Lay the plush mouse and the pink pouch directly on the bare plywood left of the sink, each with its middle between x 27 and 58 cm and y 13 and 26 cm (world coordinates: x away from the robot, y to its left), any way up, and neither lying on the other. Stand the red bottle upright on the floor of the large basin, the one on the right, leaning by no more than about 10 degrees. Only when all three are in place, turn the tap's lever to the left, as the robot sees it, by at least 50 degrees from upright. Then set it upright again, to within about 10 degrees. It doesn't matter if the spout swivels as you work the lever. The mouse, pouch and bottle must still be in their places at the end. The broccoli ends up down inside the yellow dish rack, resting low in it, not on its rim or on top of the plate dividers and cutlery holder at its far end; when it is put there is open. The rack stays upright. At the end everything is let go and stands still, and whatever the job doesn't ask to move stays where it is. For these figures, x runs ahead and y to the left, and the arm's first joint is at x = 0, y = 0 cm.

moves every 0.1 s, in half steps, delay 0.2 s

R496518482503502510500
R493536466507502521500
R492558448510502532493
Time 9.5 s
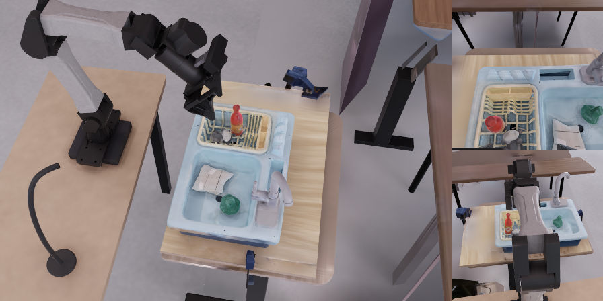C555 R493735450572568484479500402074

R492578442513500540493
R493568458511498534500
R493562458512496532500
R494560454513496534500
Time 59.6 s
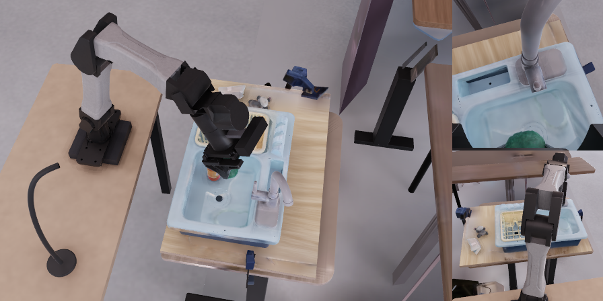C555 R501748416547586478455502411040

R480486582497488505500
R477504585498488507500
R472516584499490509500
R473530580499490509500
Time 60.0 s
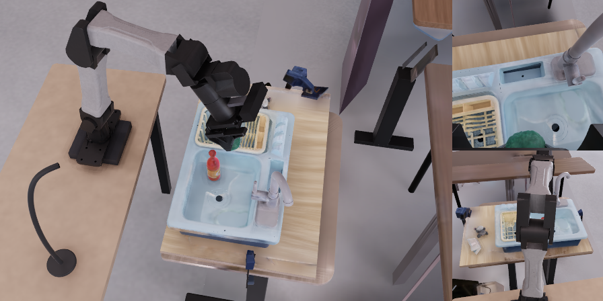C555 R501742431549585483466501406040

R473538574498492507500
R474542571498492507500
R478550564500492506500
R480558557499492504500
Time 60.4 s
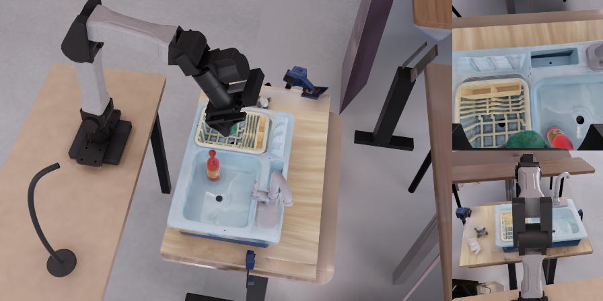C555 R500748445547587489475501403040

R480562550500492506500
R481566540498496507500
R487562525
R486560515497502503500
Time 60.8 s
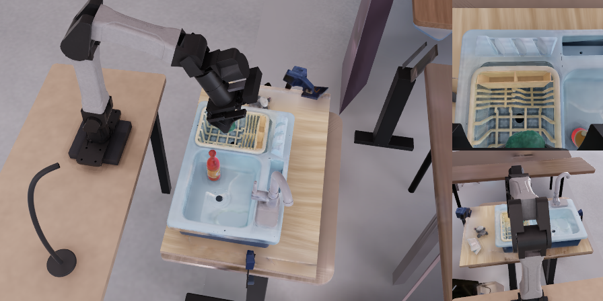C555 R499758454546588493482502402040

R484554509497504505500
R483548507496504508500
R485542505496504508500
R486542502497504509500
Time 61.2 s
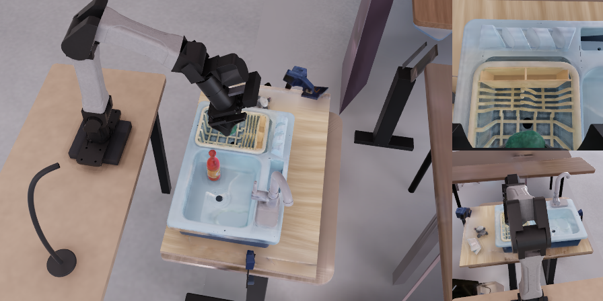C555 R500765457548587493483502402040

R483546499497504509500
R483546499499502509500
R481544500499502511500
R483540499499502511500
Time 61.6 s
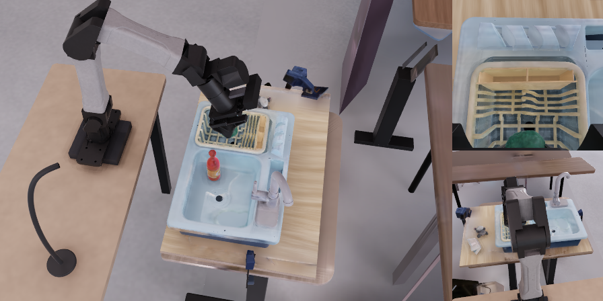C555 R501768458549587492482502402040

R484536501499502509500
R483534499499502509500
R481532500499502509519
R481528500499502509519
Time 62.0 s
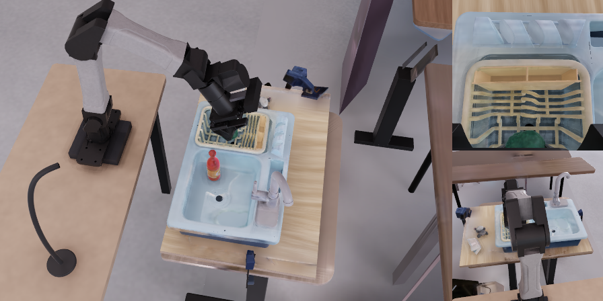C555 R501770458548587492482502402040

R479526500499502509511
R481526500499502509500
R481526500499502509500
R481524500499502509500
